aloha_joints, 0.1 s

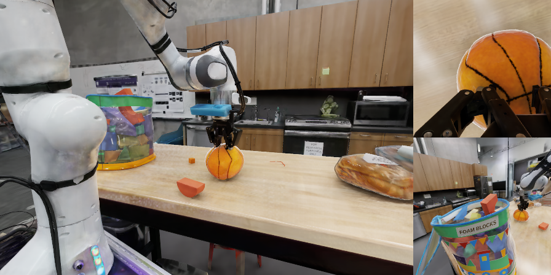R joints -5 -10 -12 -144 -2 135 -9, 431 -131 87, 0 0 -100, 11 99 0, 38. Camera -163 -464 283, 81 55 -20, 56 -83 -2
[-0.091, -0.175, -0.206, -2.509, -0.029, 2.355, -0.165, 0.43]

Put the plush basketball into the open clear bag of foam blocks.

[-0.092, -0.182, -0.205, -2.507, -0.031, 2.343, -0.159, 0.00]
